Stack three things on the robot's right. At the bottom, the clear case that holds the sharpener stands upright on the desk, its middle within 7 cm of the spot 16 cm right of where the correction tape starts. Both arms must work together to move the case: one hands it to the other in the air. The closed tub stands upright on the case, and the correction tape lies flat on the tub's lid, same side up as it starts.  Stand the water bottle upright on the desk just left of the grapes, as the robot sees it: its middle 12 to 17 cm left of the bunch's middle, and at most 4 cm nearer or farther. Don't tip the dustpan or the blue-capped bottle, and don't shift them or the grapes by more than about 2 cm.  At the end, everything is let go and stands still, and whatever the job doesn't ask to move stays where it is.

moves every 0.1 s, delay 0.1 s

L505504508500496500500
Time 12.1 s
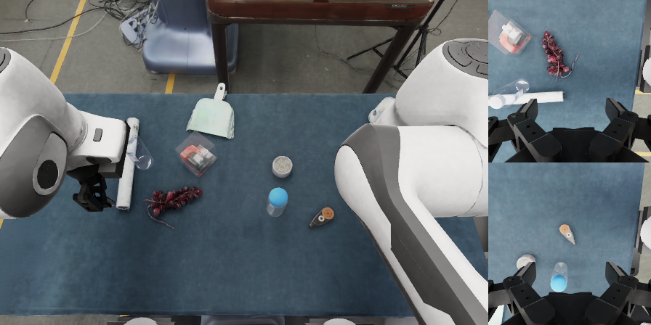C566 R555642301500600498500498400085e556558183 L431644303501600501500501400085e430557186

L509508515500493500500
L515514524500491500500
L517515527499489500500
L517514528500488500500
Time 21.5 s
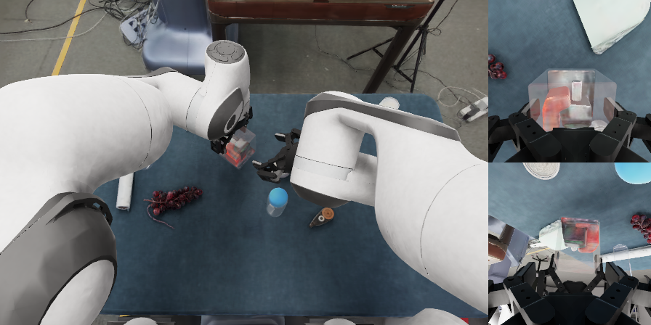C566 R510672336445564553437509423085e556550230 L490686349500600500562500579080e446561259

R495504505 L503500501500496500490
R495505505 L503500501500496500490
R495505504 L504501500499496500490
R496505503 L502501500499496500490
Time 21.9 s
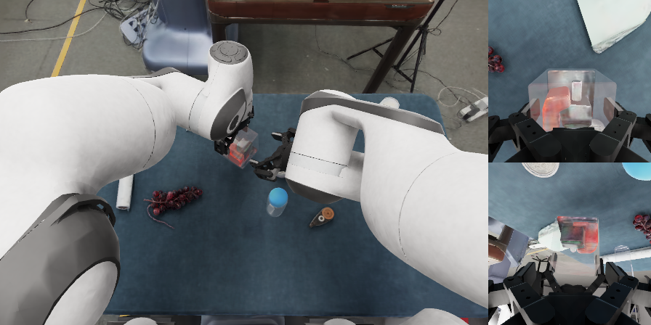C566 R508674337445564553437509423085e554551233 L491686349500600500557500582080e446561259

R498502502
hold
hold
hold
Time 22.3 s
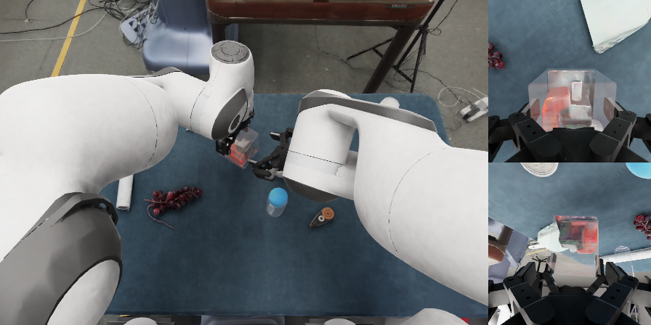C566 R508674338445564553437509423085e552551234 L491687349500600499555501584080e447561259

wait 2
R495505503
R492510505
R489513506
R490511506
R491507506
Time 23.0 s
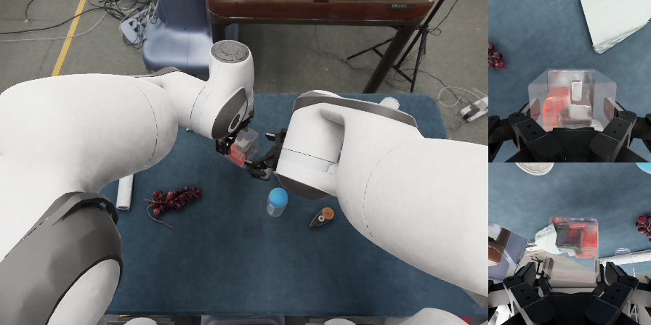C566 R505678339445564553437509423085e549552238 L491687349500600499555501584080e447561259

R492508506
R497506507
R502503509
R501502508498497502500
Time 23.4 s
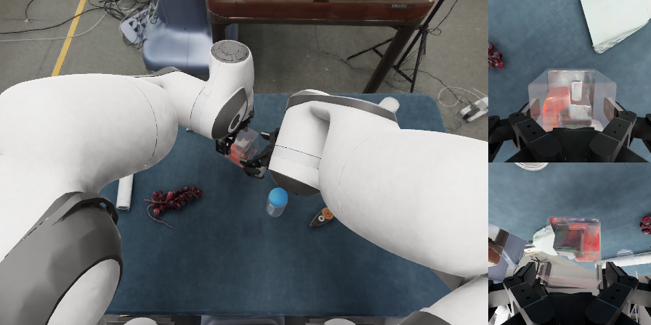C566 R503681343445564554437510423085e545554242 L491687349500600499555501584080e447561259

R497504505496493503500
R494507503494492503500
R493507502495494503500
R492506502497496502500
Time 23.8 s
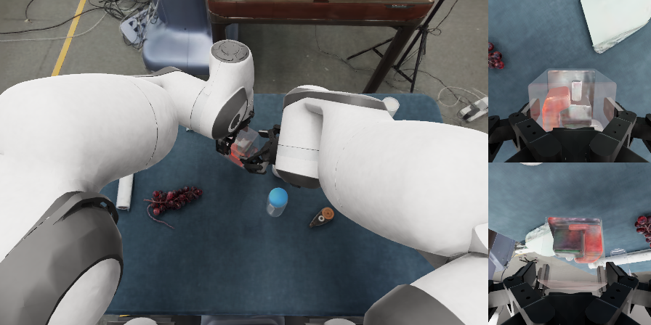C566 R500683344437564544444502417085e543555245 L492687349500600499555501584080e447561260

R493506502
R495505503
R494505503
R495505503
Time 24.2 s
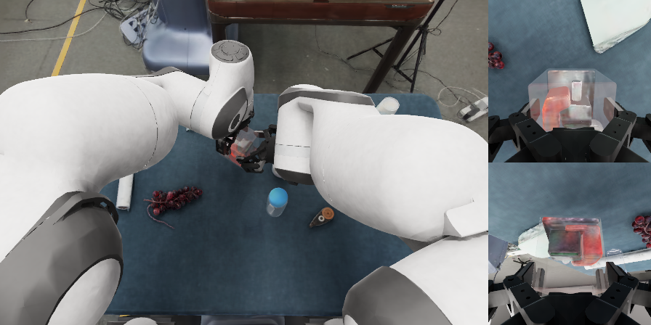C566 R498685345436564543445501416085e541557248 L492687349500600499555501584080e447561260

R495505503
R496504503
R497502501
hold
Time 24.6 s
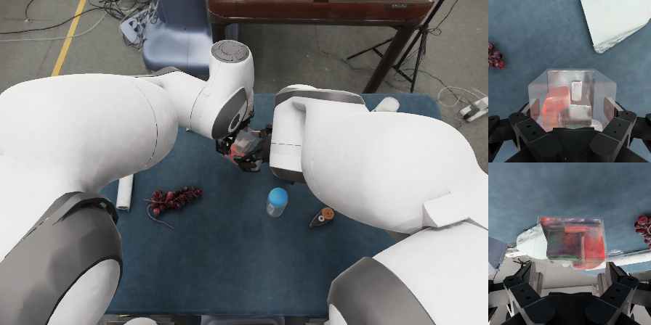C566 R496687346436564543445501416085e539558249 L492687349500600499555501584080e447561259

hold
hold
R500499500500500500460
R500500500500500500460
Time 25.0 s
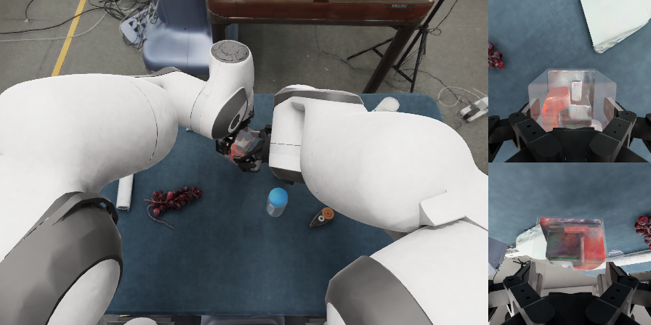C566 R496687346436564543445501416082e539558250 L491687349500600499555501584080e447561259

R500500500499500500460
R499500500499500500460
R499500500499500500460
R500500500500500500460
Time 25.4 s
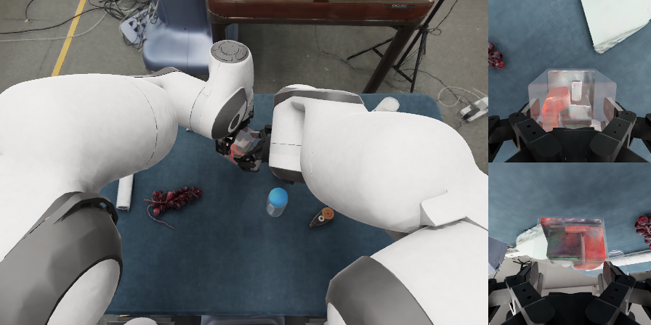C566 R496687346436564542445501416079e539558250 L491687349500600499555501584080e447561259

L501499501501501500514
L501499501501501500505
L500499501500500500505
hold
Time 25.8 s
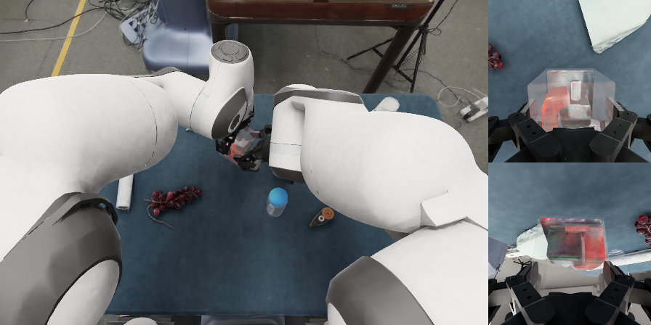C566 R496687346436564543445500417079e539558250 L492686349500600500556500583084e446561259

L499487499
L500474500
L490466500
L481471499
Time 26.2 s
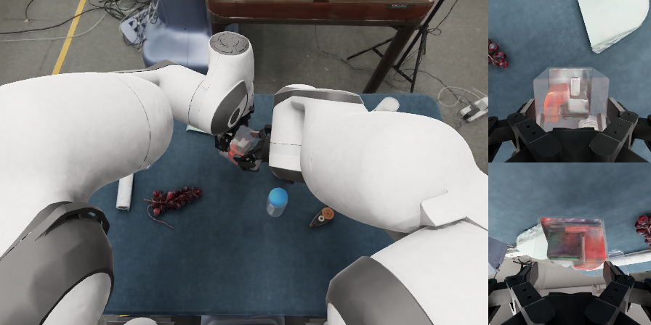C566 R496687346436564542445501416079e539558250 L491677349500600500555500583085e445559256

R510500499 L469484498
R520499500 L467491497
R532499499 L467492496
R535498498 L467491497
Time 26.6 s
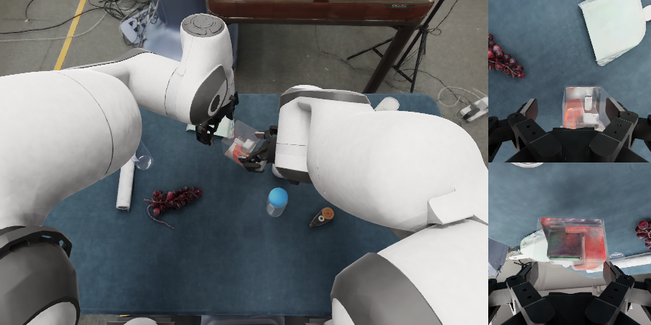C566 R503687346437565543445501417079e541557249 L478672349500600500555500584085e441556250

R535498497 L466491497
R534498497 L466492497
R534498497 L467493497
R535499497 L467494497
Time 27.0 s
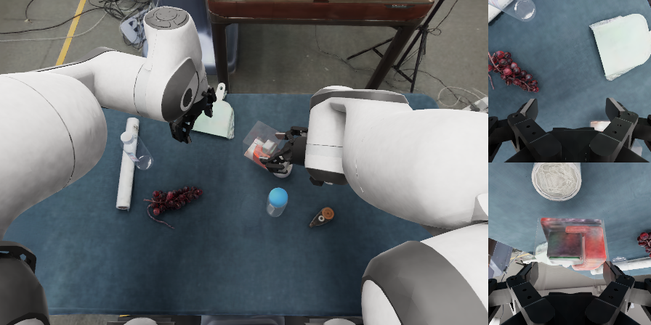C566 R518687345437565543445501417079e547556249 L464668349500600500555500584085e437554245

R535499496 L466496497
R534499495 L466497497
R533499493 L466498497500501500492
R533499492 L467499497500501500492
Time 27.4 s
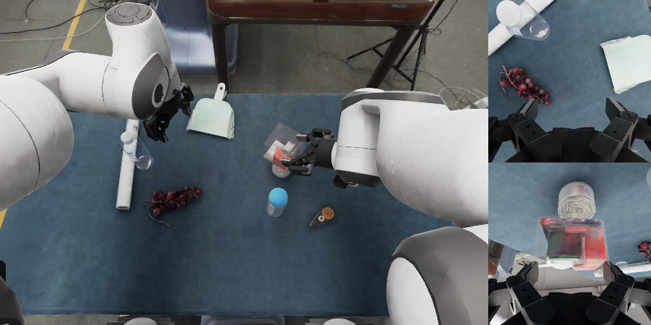C566 R532687343437565543445501417079e551555248 L450666349500600500555500583083e434553242

R533500490 L466501496500500500489
R533500489 L465502497500500500495
R532501487 L465502498500500500492
R532501486 L465502498
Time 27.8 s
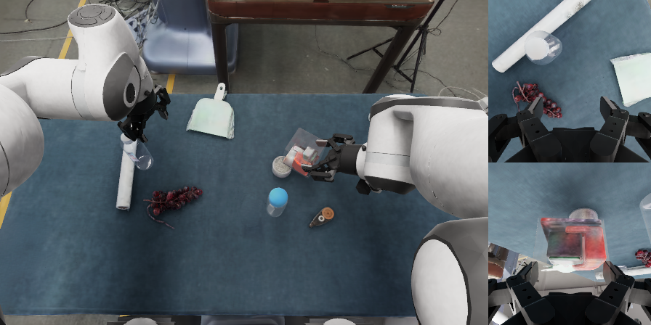C566 R546688338437565542445501417079e556555247 L436666348500600500555500583070e432552240

R531502485 L466502498500500500493
R531502483 L466502497
R530503482 L469502498500500500493
R529503481 L472502498
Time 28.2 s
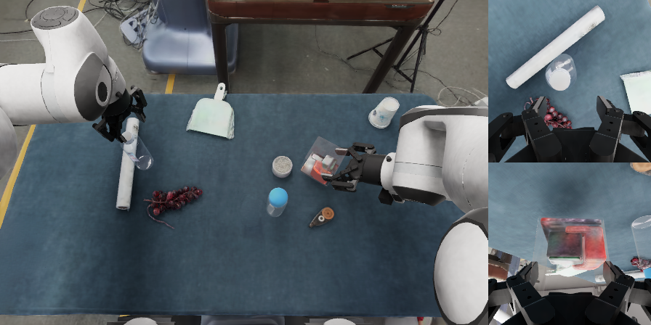C566 R559690331437565542445501417079e560555246 L422666348500600500555500583063e430552240

R527503480 L485502499
R527504479 L496502500
R527504478 L502501500
R528504477
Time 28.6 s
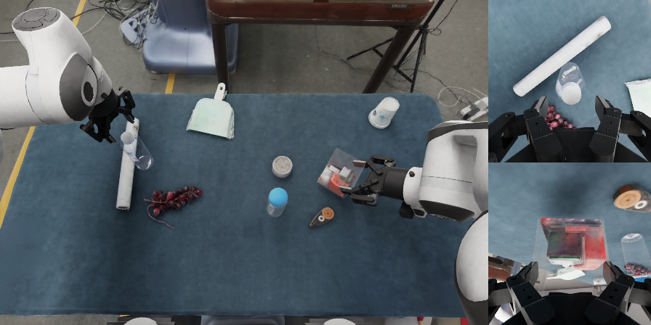C566 R568691324437565542445501417079e563555246 L419667348500600500556500583060e429552240

R526504478
R526505478
R526505478
R527505478
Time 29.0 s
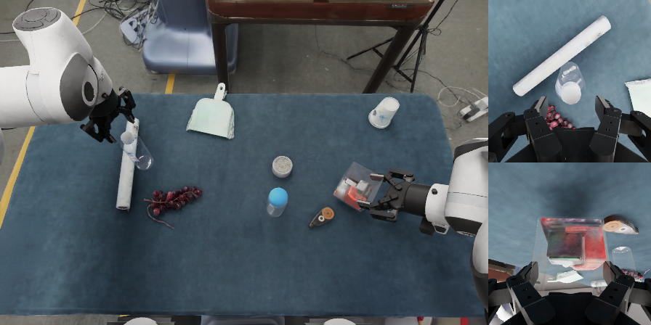C566 R579694314437565542445501417079e566555246 L419667348500600500555500583060e429552240

R527505479
R527506479
R524506481e511505508
R515503488e509503503
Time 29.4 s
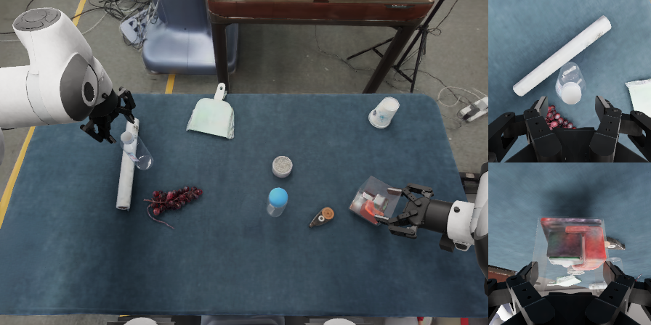C566 R591697304436565542445501417079e569557250 L418667347500600500555500583060e429552240

R509507493
R506511495
R508514495
R508509496
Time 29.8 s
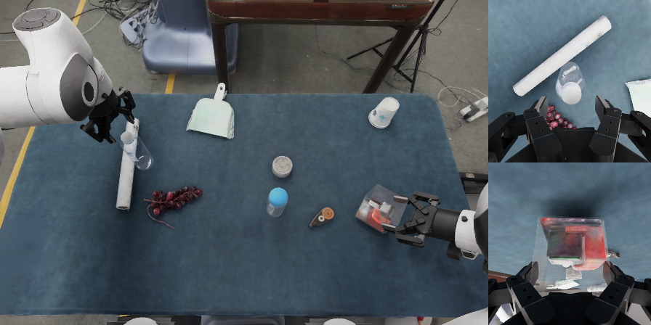C566 R595701301436565542445500416079e572560255 L418667347500600500555500583060e429552240

R506506497
R505506498
R504505499
R503505500
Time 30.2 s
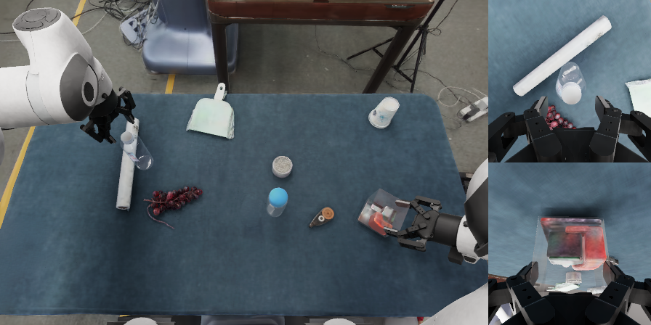C566 R597703299436565542445500416079e573562259 L418667347500600500555500583060e429552240

R501505501
R500506501
R501505501
R501502501
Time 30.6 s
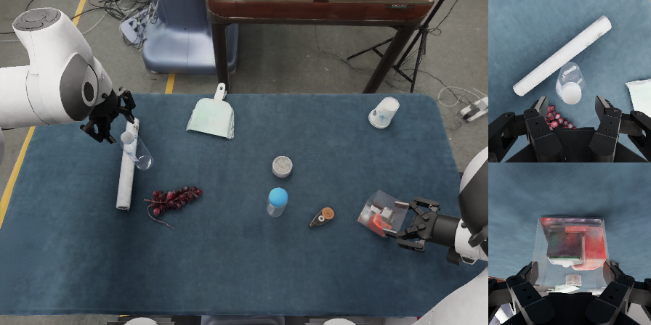C566 R596705299436564542445500416079e573564261 L418667347500600500555500583060e429552240

R501502500
hold
hold
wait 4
R501501500500501499514 L500507500
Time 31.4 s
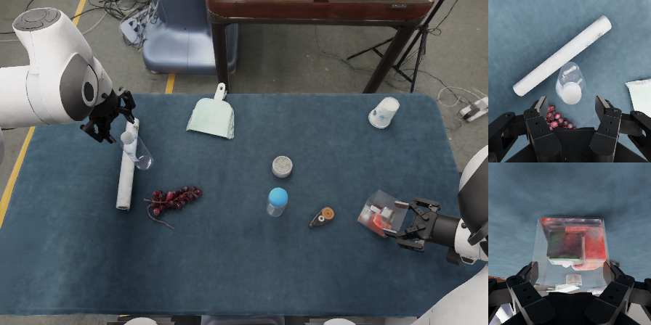C566 R597705299436564542445501416079e574564261 L418667347500600500555500583060e429552241

R501501500500501499506 L500513500
R501501500500500499506 L500518501
L500519501
R507499496 L500516501
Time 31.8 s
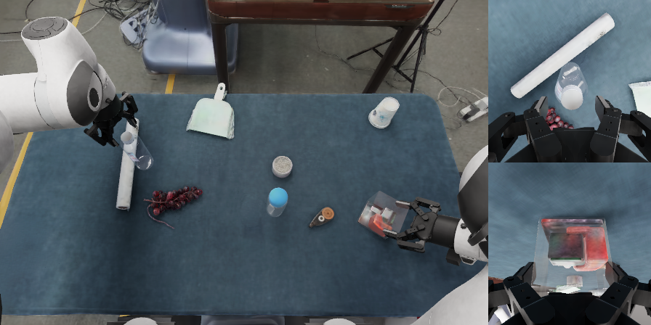C566 R597706299437565543445501416085e574564262 L418673347500600499555501583060e429553244

R516499490 L500515500
R525497484 L500508500500500500460
R527495483 L500503500500500500460
R518481488499500499500 L500499501500500500460
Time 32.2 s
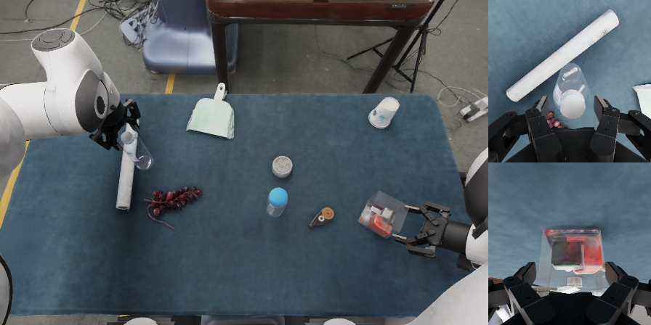C566 R604705295437565543445501417085e576564261 L418677347500600499555501583053e429554246

R508469494498500498500 L500499500500500500460
R500471499 L500500500500500500461
R494475502497500496500 L500500500500500500469
R489476503495499494500 L500500500500500500470
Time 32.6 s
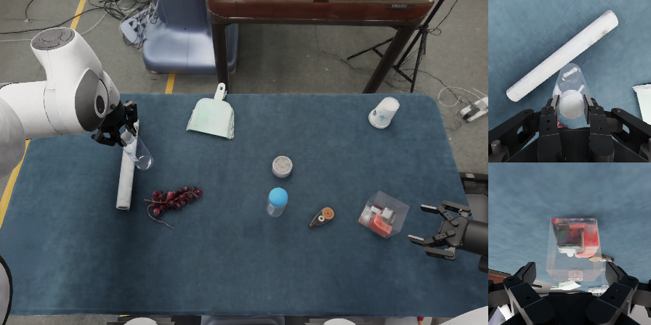C566 R607695293439568541445501417085e574557246 L418677348500600499555501583030e429554246

R487474507497500494500 L500500500500500500470
R481484509497501494500 L500500500500500500470
R476499509495500493500
R467502518494499491500 L500485500
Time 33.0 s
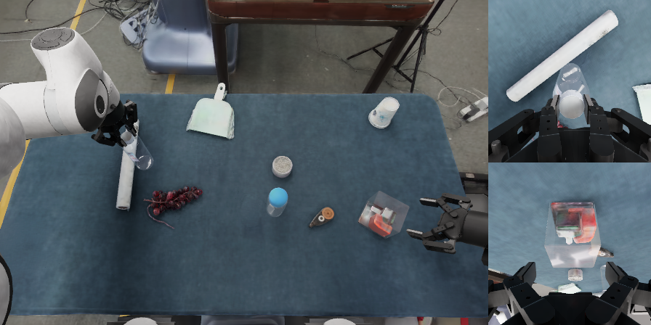C566 R600688297445575537445501416085e573552226 L418677348500600499555501583030e429554245

R470501518495500492500 L500470500
R483502508497501495500 L500469500
R485501508497500496500 L498471493
R482501511497500495500 L496475486
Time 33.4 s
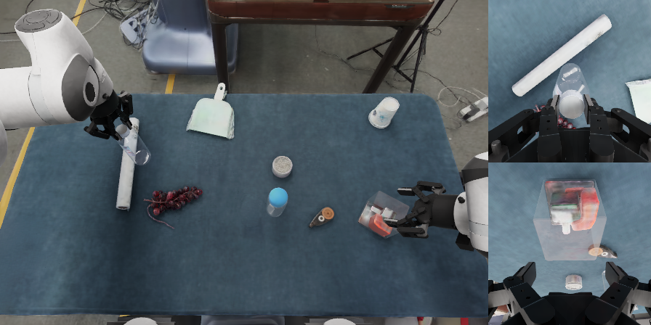C566 R591689302451581533445501416085e572551220 L419668347500600499555500583030e429552240

R479501512496500494500 L495470485
R476502514496501493500 L493475477
R475502515496501492500 L492489471
R469502518495500492500 L491498465
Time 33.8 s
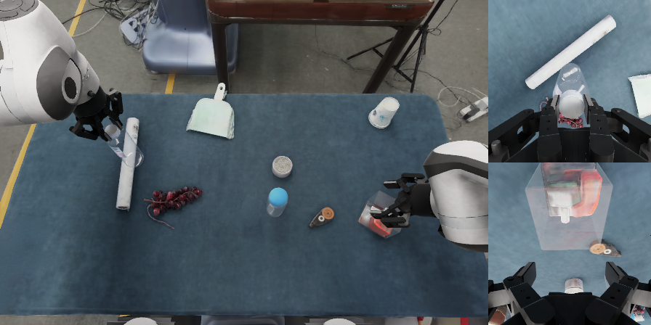C566 R583689308459587528445501417085e569551221 L417659340500600499555501583030e428550230

R468503518495500492500 L490496466
R472503517495500492500 L490496466
R473503518495501491500 L490498466
R471502518494501491500 L490498466
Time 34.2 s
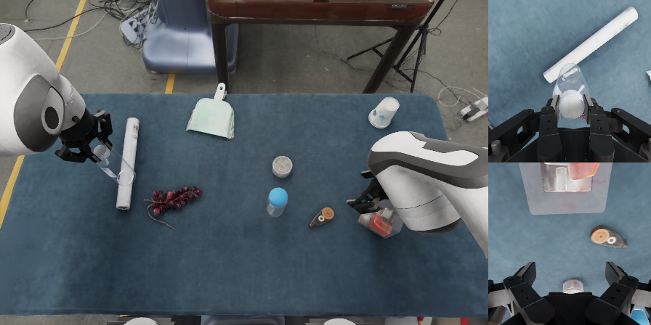C566 R568691316470593520445501416085e564551227 L412658324500600499555501583030e428550215

R472502518494500491500 L490498466
R472502518495500492500 L491498466
R473502519495500492500 L491497465
R472503519495500492500 L490501466
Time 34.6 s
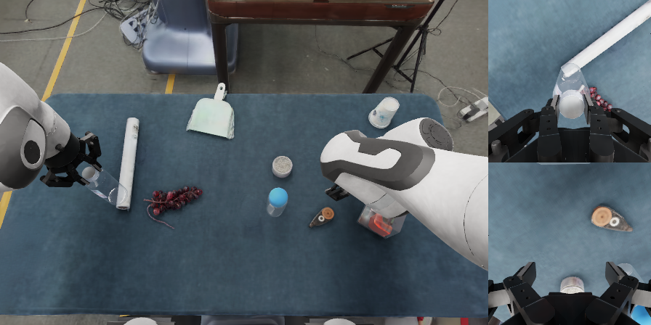C566 R556692324481597513445500416085e558551235 L409658310500600499555501583030e429552202

R471504519495501491500 L490505466
R472505518496501492500 L493518477
R472506518496500493500 L496527487
R473508518496500494500 L497534498
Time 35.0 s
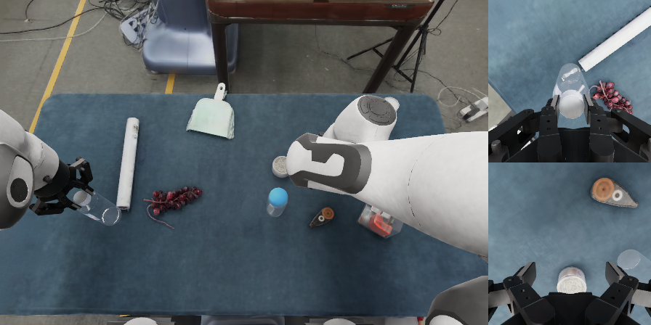C566 R543694331492599506445501416085e552554243 L406665300500600499555501583030e430554194

R474510518497500495500 L497533501
R484506511498500497500 L497519503
R488506509499500498500 L498508506
R490505509499500498500 L498501507
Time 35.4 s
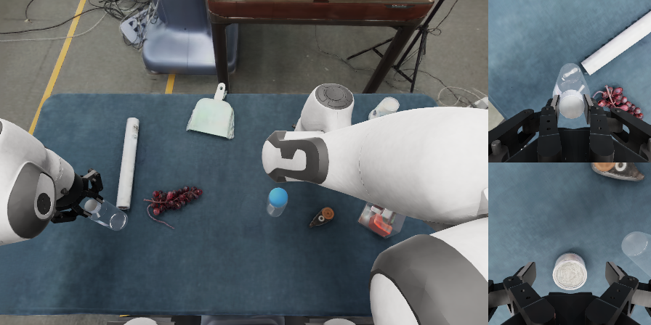C566 R535698336496600503445500416085e546557251 L406675300500600499555501583030e429552201

R486508510 L499503508
R488507508499500498500 L500504506
R493503507 L500500506
R494502506 L499498505
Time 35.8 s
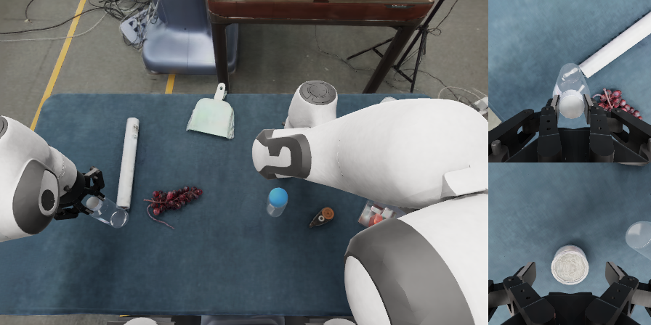C566 R531701339499600501445500416085e543559255 L406676302500600499555501583030e428551204

R494503504 L499498505
R494503504499501499500 L500498504
R494502505 L500498504
R494502505 L500498505
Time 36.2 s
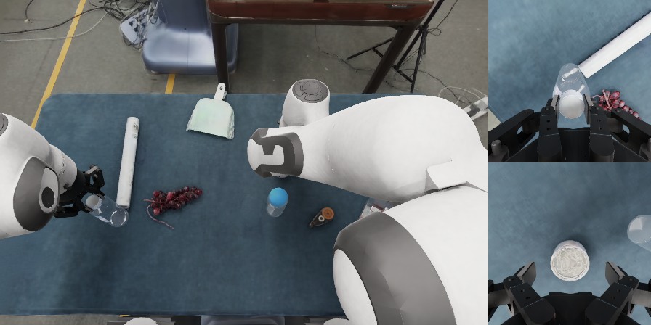C566 R528702341500600500445500417085e542560256 L405676303500600499555501583030e428551206

R496502504 L500498505
R498501502 L500498504
R499500502 L500498503
L500499502
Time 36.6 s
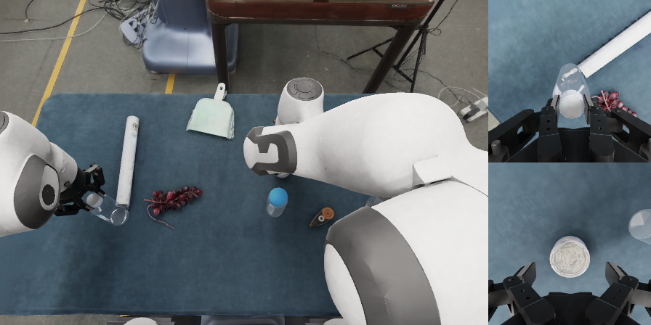C566 R527703341500600500445500417085e541561258 L405676304500600499555501583030e428551206

L500499502
hold
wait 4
R500509500 L500499501
R500518500 L500499503
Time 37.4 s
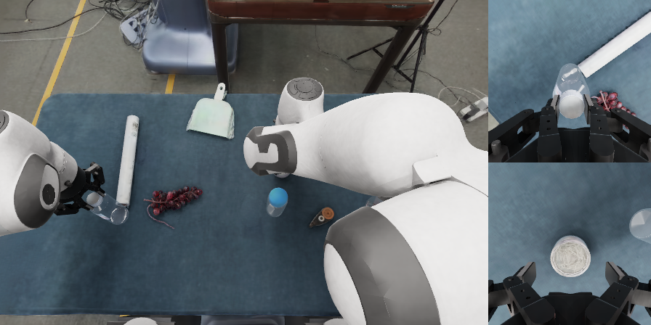C566 R527703342500600500445500417085e540562259 L405676304500600499555501583030e428551207

R500523500 L501500503
R499519501 L501500503
R499512501 L501500502
R500508501
